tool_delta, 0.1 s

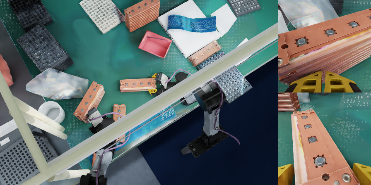R 69 1316 452, -92 29 27, 28 1 96, 70. L -228 1247 267, -56 42 72, 79 1 61, 0. Camera 1349, 0 96 29, 100 0 0

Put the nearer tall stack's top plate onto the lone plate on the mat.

R494500502500500500472 L499502499499500501500
